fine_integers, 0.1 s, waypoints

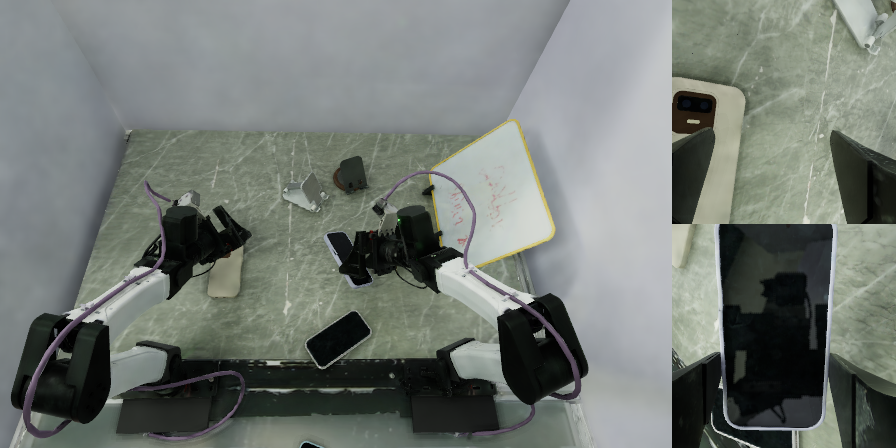R 242 -99 94, 38 71 -59, 43 -70 -56, 76. L 308 196 89, 76 -27 -59, 14 -81 56, 86. Camera -172 -12 954, 52 -4 -85, -1 -100 4
24184,-9884,9423,-22734,-3449,-7028,7627,30774,19644,8903,23843,5144,10513,8616

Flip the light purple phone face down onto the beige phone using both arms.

27973,-3223,16181,-19909,-634,-7207,6006,33884,17319,15872,19649,6064,10353,8716
